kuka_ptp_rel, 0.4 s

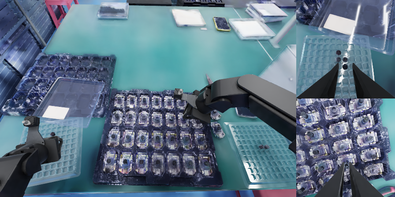R joints -66 26 85 -43 -53 51 37, 563 -180 57, 10 34 -94, 96 -28 0, 12. L joints 34 -42 -64 94 67 55 -33, 477 281 29, 58 10 -81, 17 -99 0, 35. Camera 330 -21 518, 55 -4 -83, -2 -100 3

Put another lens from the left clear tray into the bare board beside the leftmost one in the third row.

R: PTP_REL {A1 0.34, A2 -0.54, A3 0.20, A4 1.25, A5 1.03, A6 0.31, A7 -1.31}
R: GRIP(5.7)
L: GRIP(34.7)
